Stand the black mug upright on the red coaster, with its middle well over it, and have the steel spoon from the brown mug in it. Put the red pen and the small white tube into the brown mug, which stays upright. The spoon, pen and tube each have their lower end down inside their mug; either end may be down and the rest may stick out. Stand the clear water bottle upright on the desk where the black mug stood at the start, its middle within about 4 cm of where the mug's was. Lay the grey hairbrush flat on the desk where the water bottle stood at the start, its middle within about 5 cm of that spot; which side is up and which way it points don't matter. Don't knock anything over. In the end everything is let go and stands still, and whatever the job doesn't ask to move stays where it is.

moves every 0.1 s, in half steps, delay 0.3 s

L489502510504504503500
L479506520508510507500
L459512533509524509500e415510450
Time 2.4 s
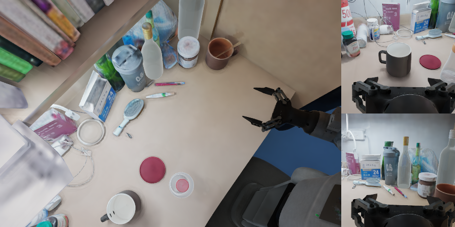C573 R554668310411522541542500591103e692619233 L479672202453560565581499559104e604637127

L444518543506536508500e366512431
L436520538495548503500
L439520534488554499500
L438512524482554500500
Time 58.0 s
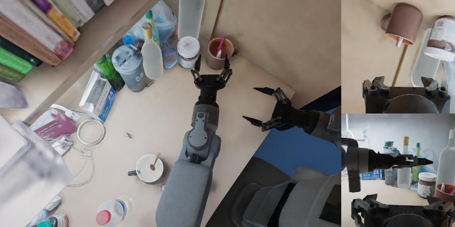C573 R554668310411522541542500591103e692619233 L530658347515507599405530512080e485629190

done
